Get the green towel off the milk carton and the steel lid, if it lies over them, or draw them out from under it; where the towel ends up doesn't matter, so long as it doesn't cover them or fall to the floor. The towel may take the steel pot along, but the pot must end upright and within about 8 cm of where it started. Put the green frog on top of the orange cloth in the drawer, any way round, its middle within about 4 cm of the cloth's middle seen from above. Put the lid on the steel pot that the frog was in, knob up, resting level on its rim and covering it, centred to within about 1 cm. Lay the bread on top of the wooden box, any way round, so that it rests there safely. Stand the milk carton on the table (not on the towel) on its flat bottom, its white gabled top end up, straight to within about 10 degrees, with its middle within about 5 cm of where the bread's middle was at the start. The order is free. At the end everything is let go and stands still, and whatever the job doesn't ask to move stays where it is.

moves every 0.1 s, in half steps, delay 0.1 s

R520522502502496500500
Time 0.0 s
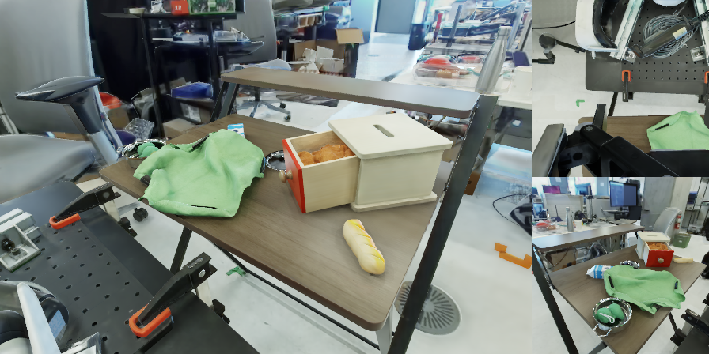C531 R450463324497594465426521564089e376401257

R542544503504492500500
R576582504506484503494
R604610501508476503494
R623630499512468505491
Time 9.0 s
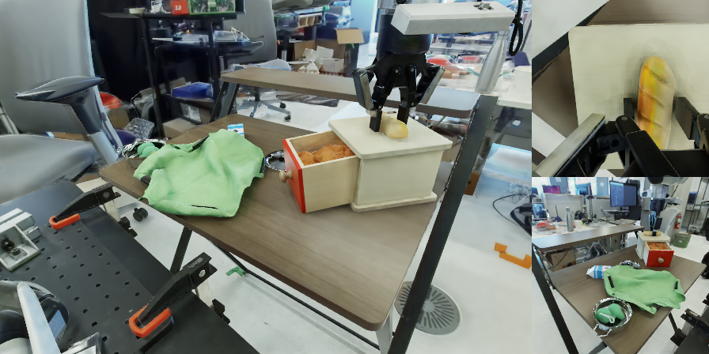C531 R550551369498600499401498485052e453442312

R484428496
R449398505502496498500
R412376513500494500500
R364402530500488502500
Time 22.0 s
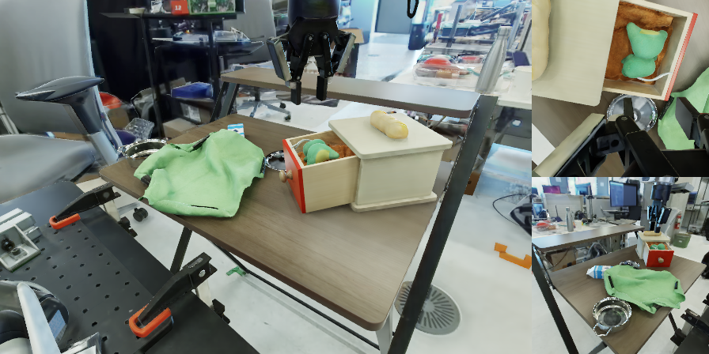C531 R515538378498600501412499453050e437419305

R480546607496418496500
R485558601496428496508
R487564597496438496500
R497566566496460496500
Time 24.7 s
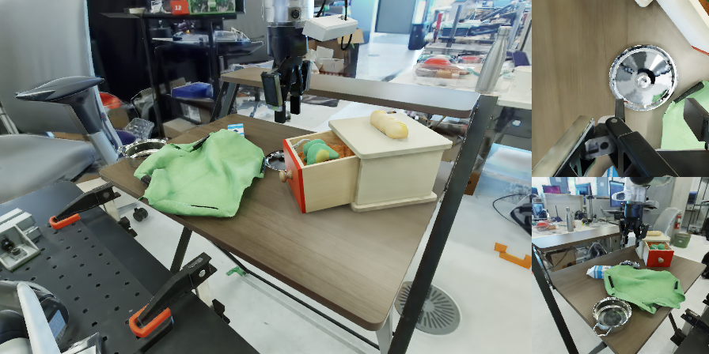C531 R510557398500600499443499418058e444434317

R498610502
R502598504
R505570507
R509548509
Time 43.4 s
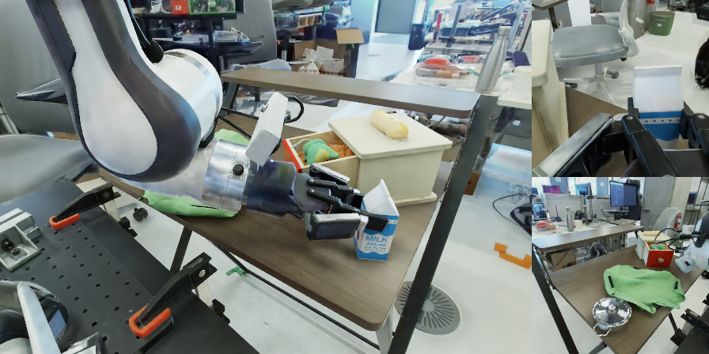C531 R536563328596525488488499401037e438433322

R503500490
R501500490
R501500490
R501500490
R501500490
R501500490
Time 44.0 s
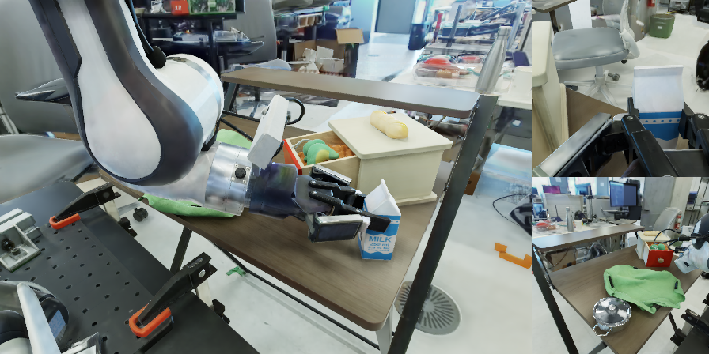C531 R536563328596525488488500401037e438434322

R499500490
R498502496500500500527
R498504500500500500527
R498502500500500500527
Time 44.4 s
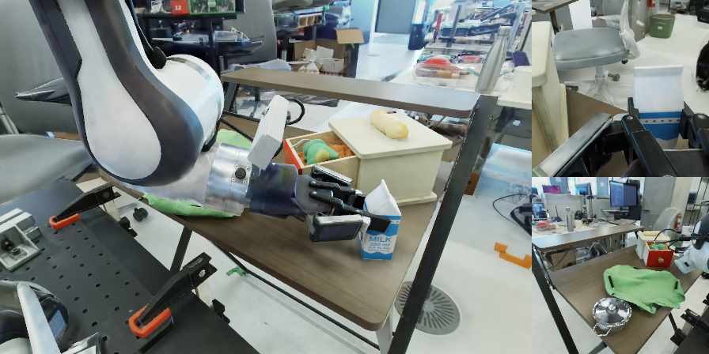C531 R536563328596525488488500401044e438434323

R500496498500500500519
R484474498500502498510
R466454498
R446424500
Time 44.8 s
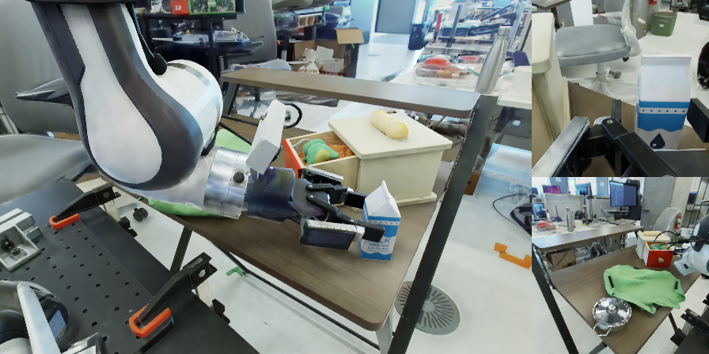C531 R535565330596526489489500401064e437434323

R428394498
R426368494
R428354492
R439364485
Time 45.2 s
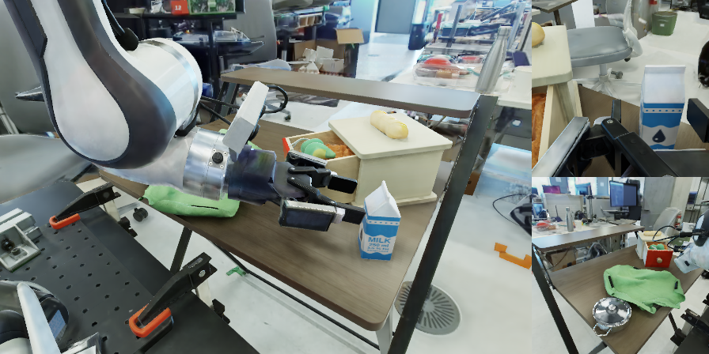C531 R527556332596526489489501401064e432426319

R448378478
R460412476
R469440474
R476460477
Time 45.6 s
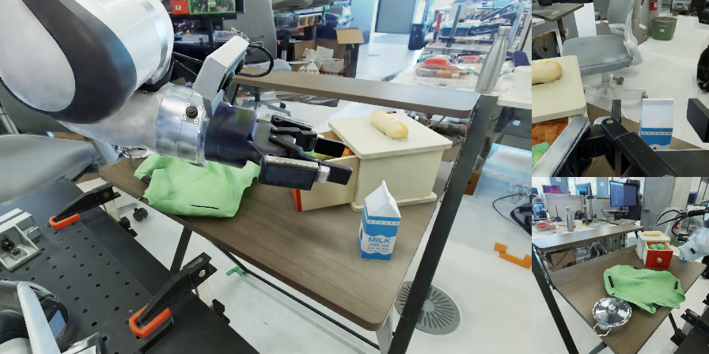C531 R524544332596525489489502401064e426417313

R480472480
R484474482
R484474482
R487472487
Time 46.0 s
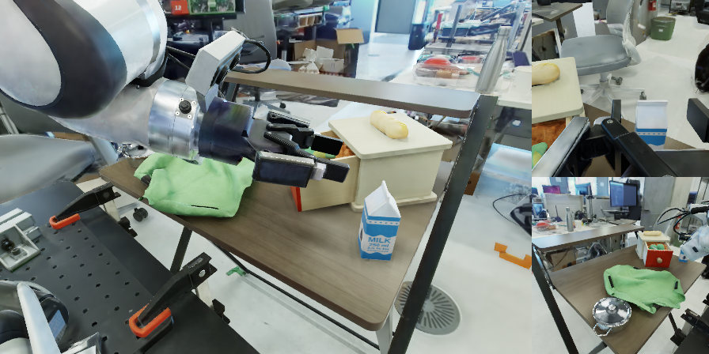C531 R522543331596525489488501401064e425416311

R491476489
R495482491
R499492494
hold
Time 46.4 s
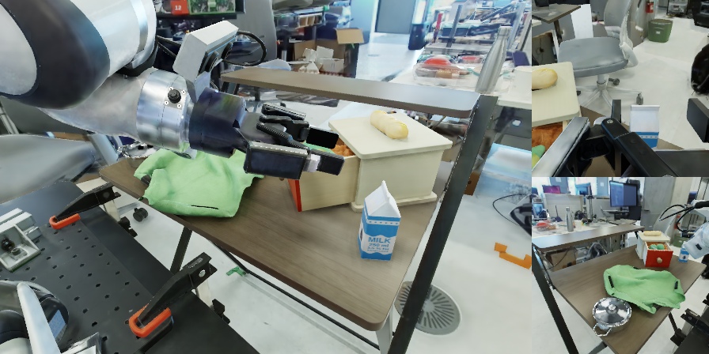C531 R521540330596525488487500401064e423414309

R504504500
R504506502
R504506504
R504506504
R504506504
R504506502
R504506502
R504506502
R504506502
R504504502
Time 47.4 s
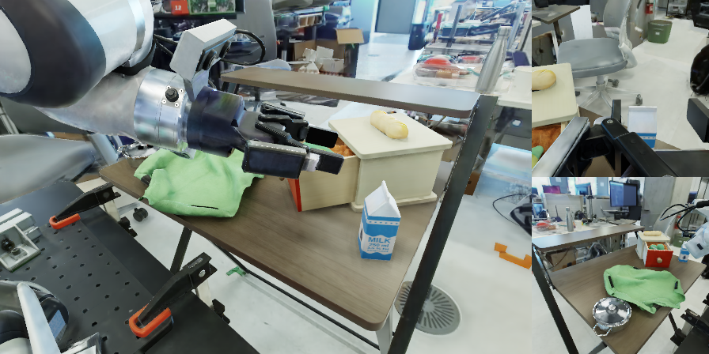C531 R521540330596524488487500401064e423413309

R504502502
hold
hold
hold
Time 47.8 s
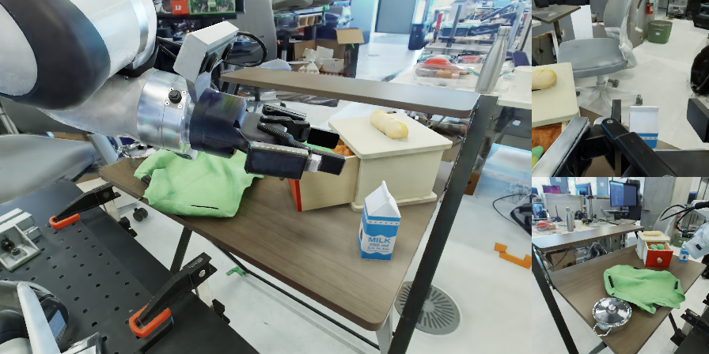C531 R521540330596524488488499401064e423414310

hold
hold
hold
hold
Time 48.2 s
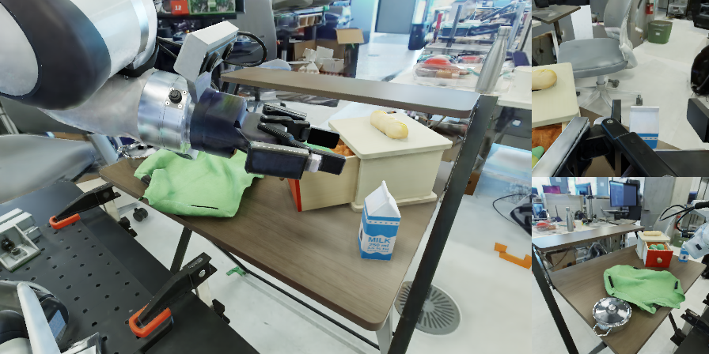C531 R521540330596524488488499401064e423414310

hold
hold
hold
hold
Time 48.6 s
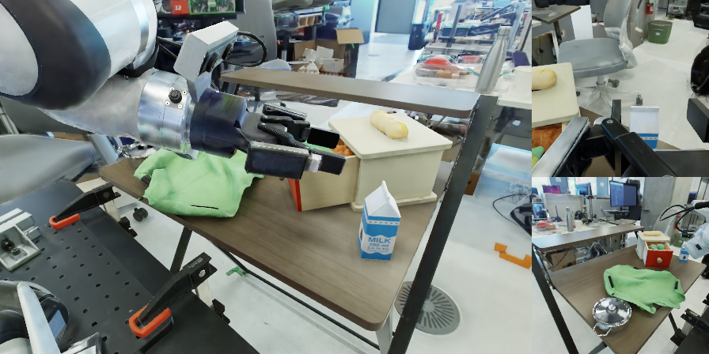C531 R521540330596524488488499401064e423414310

hold
hold
hold
hold
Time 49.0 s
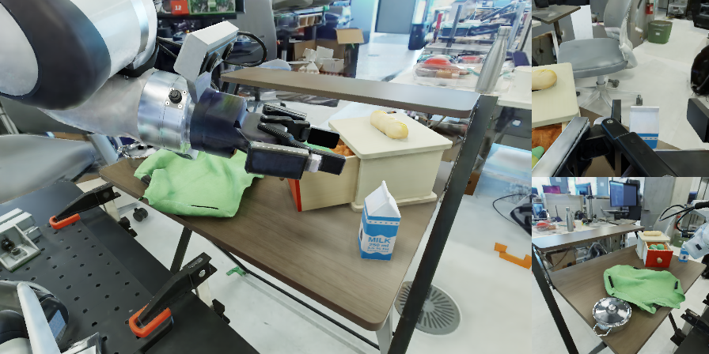C531 R521540330596524488488500401064e423414310

done
